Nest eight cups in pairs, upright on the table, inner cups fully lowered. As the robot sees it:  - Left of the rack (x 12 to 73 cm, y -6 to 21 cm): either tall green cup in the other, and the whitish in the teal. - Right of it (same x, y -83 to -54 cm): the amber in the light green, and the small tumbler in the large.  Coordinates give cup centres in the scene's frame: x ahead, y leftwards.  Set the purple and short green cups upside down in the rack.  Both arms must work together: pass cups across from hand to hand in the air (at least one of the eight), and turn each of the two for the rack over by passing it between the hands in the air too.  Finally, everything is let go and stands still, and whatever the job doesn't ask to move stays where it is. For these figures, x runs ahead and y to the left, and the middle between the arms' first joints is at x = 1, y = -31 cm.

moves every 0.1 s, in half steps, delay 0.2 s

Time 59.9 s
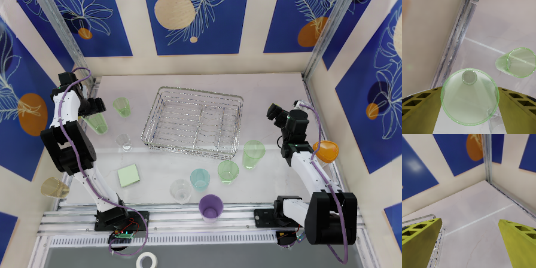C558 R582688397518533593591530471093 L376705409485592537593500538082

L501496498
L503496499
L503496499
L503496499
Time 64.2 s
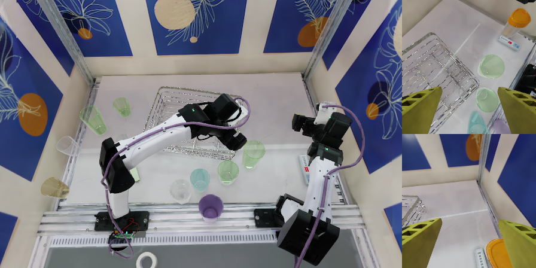C558 R601679382515543589599500483093 L529681366550580534557499418092

L602552477503522495500
L577542482503516495500
L558532487500512496500
L550524489500510496500
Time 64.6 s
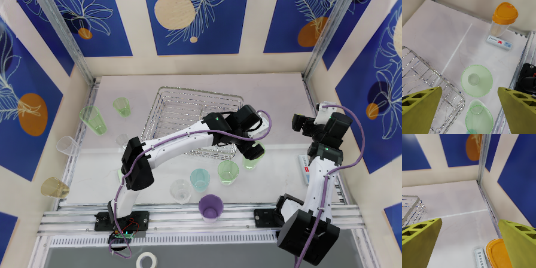C558 R601679382515543589599500483093 L544688362553580529546501411092

L546522491500508496500
L542524489500508496500
L541528488499508497500
L541528488499508497500
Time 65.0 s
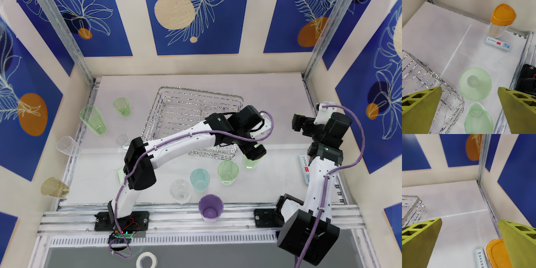C558 R601679382515543589599500483093 L546688362554579529545502411092

L535526489499508497500
L523516493
L511502497
L503494502
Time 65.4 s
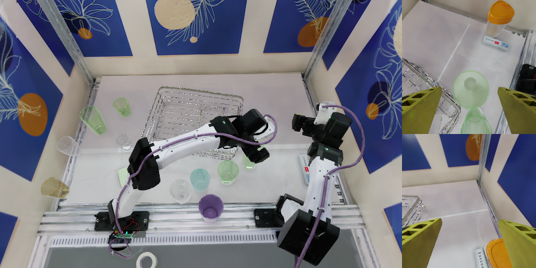C558 R601679382515543589599500483093 L551693361555579526541501409092

L501496503
hold
hold
hold
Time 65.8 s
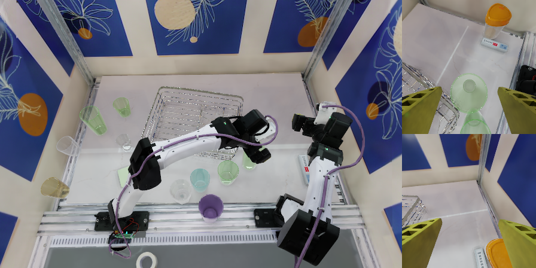C558 R601679382515543589599500483093 L552692361557578526541501409092

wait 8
L502506504502498497500
L510512506504498490500
L508540505503498492500
L502566504501498498500
L496558500499498502500
L493542500499498502500
L494526498
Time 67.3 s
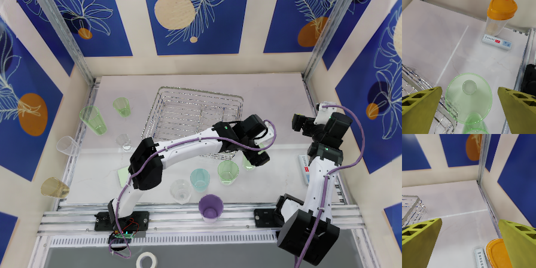C558 R601679382515543589599500483093 L552700361557578526541501409092

L494520498
L494514498
L496512500
L494512498
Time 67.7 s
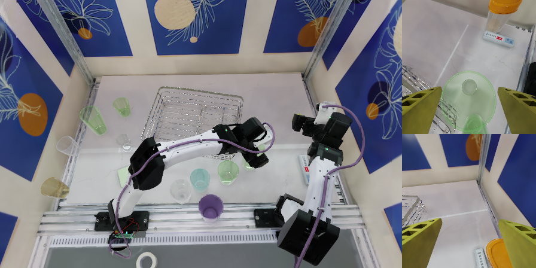C558 R601679382515543589599500483093 L552702361557578526541501409092

L494512498
L494510498
hold
L499496502501500498460
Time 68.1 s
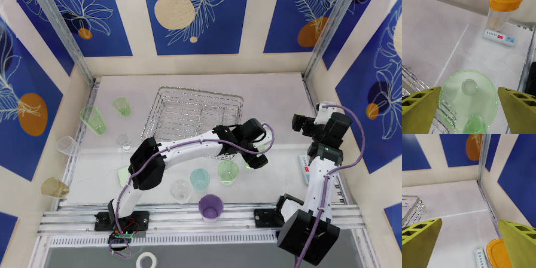C558 R601679382515543589599500483093 L551704361556579526541501409092

L499492502501500498460
L497492501501500498460
L498492499501500498460
L497492501501500498460
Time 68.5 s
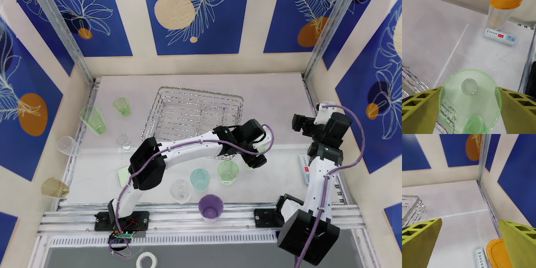C558 R601679382515543589599500483093 L551705361556579526541501409082

L496490500
L494488498499500502490
L487488494496500507490
L482486491494500513490
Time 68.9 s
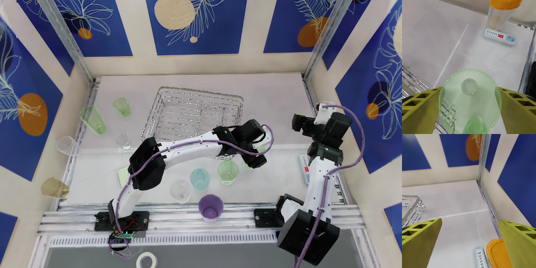C558 R601679382515543589599500483093 L551705361556578526541501409082

L472456487491500518490
L466426486492498521490
R496500495 L477350502500496504490
R493498493499498497500 L484302511507492493490
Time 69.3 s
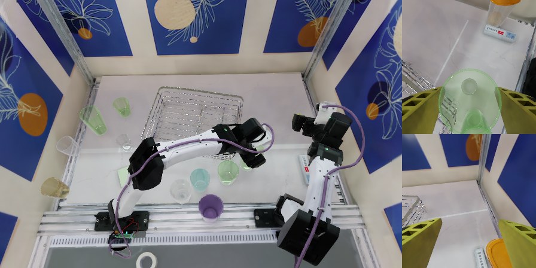C558 R601679382515543589599500483093 L549699360553581524541501409082

R479502484493494496460 L474302531519484474490
R467510477487488494460 L459330547526476462490
R436520460476478490462 L407392555527466465490
R413526443469468485482 L381382565533460452490
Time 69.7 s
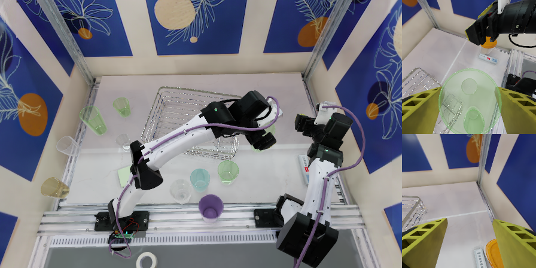C558 R600677381515542589599499484064 L550665361564570531542502409082

R387524420462458478491 L353370568538454444490
R376520403460454473500 L343354569543452435490
R372516391459452472500 L340374567539452437490
R381520385459456472500 L336404565532454445490
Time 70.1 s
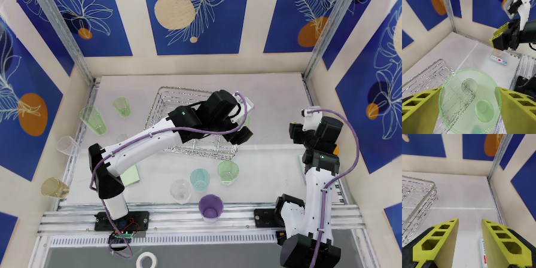C558 R582678372500551586599489506036 L524656367565556551559505419082

R397526393456462472500 L340432563523456456490
R411530404455468470500 L342448559517458461490
R423530409460472470500 L341464554510458469490
R429526413464476470500 L340480548504460474490
